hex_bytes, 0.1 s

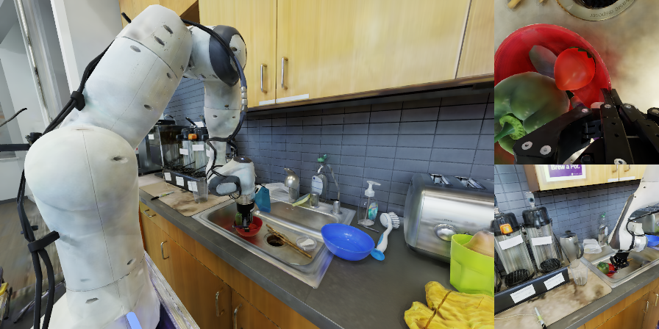R -11 432 694, 2 97 26, -8 26 -96, 3. Camera 367, 0 19 98, 100 2 0

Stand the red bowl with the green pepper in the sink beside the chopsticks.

7FC7FD7FD800800800FFF
